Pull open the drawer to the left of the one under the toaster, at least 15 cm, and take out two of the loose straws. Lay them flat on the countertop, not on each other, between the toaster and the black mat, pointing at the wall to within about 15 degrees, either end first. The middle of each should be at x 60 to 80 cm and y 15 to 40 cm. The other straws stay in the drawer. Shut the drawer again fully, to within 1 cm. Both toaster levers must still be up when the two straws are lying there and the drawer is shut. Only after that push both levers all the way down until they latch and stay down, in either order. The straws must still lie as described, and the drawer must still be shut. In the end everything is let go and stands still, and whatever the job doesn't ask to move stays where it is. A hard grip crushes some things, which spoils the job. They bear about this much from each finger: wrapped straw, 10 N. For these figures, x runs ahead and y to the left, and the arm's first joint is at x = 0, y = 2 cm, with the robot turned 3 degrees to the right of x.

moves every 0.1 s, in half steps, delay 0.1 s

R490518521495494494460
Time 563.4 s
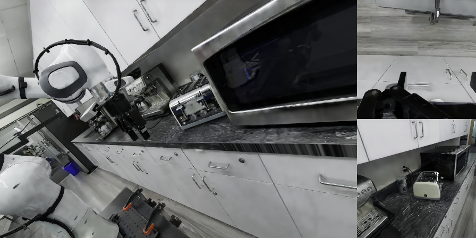C518 R436543381499600492427505568083e337436333

R480534544491488489460
R472550565486482483460
R478544557486486483460
R480546556486486481467
R482548558486486479476
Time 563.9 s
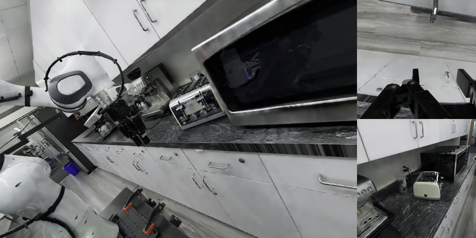C518 R431549389505599487422512561048e338435335

R479554567486484477485
R484544556488486483494
R482546558488486483500
R482548562488484481500
R477556573486482479500
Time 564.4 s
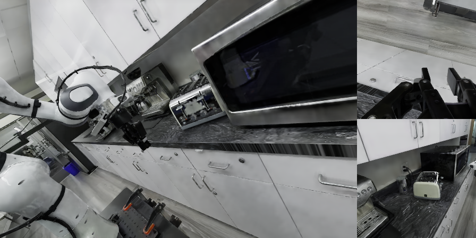C518 R427556399517596479418526551028e341434340

R480546560488486483500
R476550565488486485500
R479550569488486483500
R476554579488484481500
R481544568491488487500
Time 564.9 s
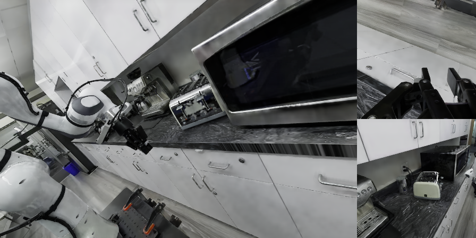C518 R422565408530591473417539539028e347432350

R479548572491488487500
R478548577490486485500
R473554585488484483500
R477546569491488487500
R475546569489488487500
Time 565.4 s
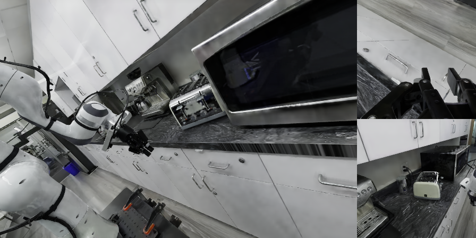C518 R416573420542586471417550526028e356432362

R475546571486488485500
R470550579484486482500
R475542567488490485500
R471546569488490485500
R473548571486488483500
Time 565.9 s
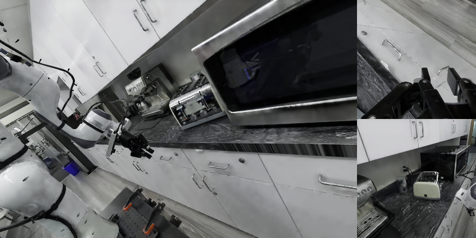C518 R410580430552579469420558514028e367435376

R470550579486486481500
R473542567488490485500
R471546569488490483500
R471546573488488481500
R466550582488486479500
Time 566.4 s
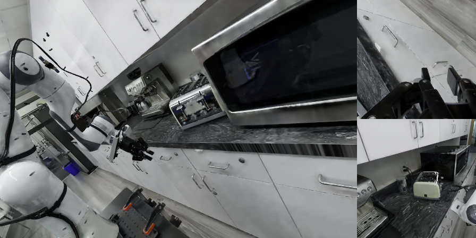C518 R404587441561572468424565501028e375443392

R473542567490488483500
R471546567490488483500
R473546571488488481500
R470548579488486479500
R474540565490490483500
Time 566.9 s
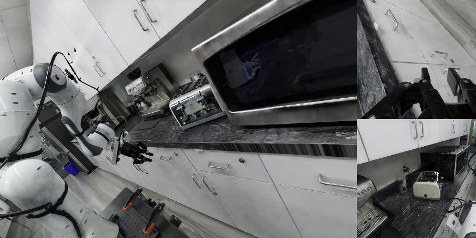C518 R397594452571564469431571488028e376454407

R473544567490490483500
R473544571490488481500
R468544580488484479500
R475536567490488481500
R471538569488486481500
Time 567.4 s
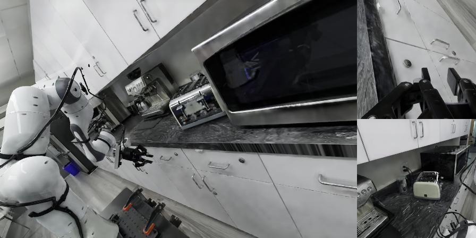C518 R390602462579555472439576478028e371467419

R471540573486484481500
R470540579484484482500
R475534569486486483500
R476532563488488483500
R482526556488490485500
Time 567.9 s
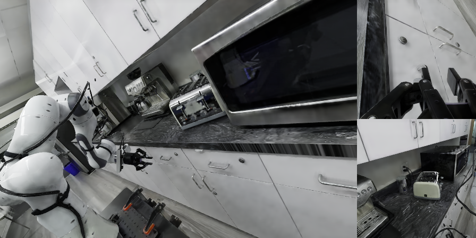C518 R383609473585546476448579468028e363481428

R485520554491490487500
R489516549491492489500
R492512543493492489500
R494508537493494491500
R495506533493494491500
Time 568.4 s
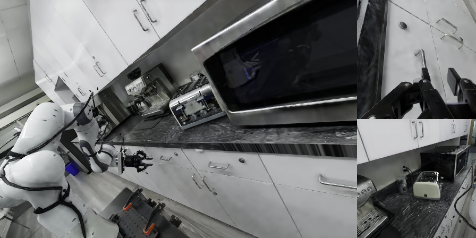C518 R379614479589541478454580462028e357491431

R495504531495494490500
R495502531495494490500
R495502531495494490500
R497500526495494492500
R500498520495496494500
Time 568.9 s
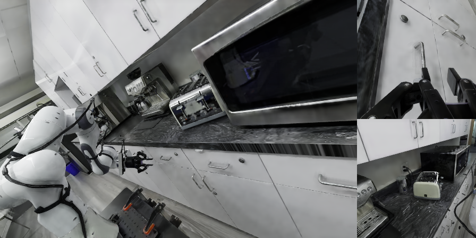C518 R378616482590538479457580459028e354496432

R504494516497496494500
R505492514497498494500
R505490514497498494500
R505490514497498494500
R503494512
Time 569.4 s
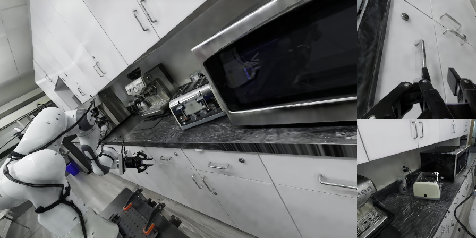C518 R378616483591537479458580458028e353497433

R501496508
hold
hold
hold
hold
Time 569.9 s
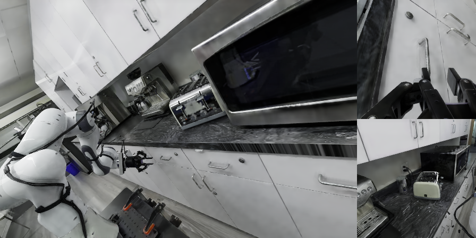C518 R378615485592535480460581457028e352498433

hold
R522508498
R544516498
R542516496
R546524495
R544528496501498508500
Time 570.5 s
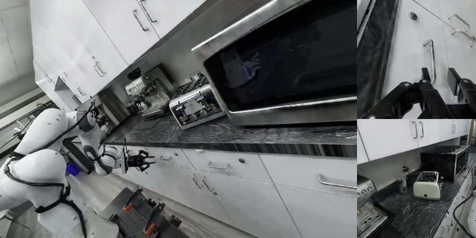C518 R383615484592532479462582457028e353499433

R542530498503498508500
R532524495501498508500
R525522493501498508500
R521520494501498508500
R519520494503498508500
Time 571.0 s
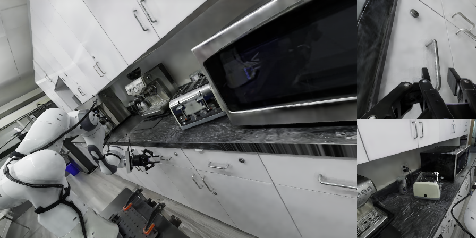C518 R389618485593532480462582457028e356500433

R519520494503498510500
R519520494501500510500
R521520494501500508500
R521518494501500508500
R514518495503498508472
